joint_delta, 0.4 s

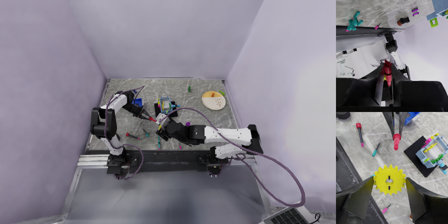R joints 80 71 59 -22 27 2, 136 30 222, 58 65 -50, 81 -55 23, 65. L joints -8 99 70 -69 50 -53, 240 125 158, -19 -74 -64, 80 -50 34, 13. Camera -196 22 937, 53 -3 -85, -2 -100 2

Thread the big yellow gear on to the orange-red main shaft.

R490496466684491365459 L500500500500500500487
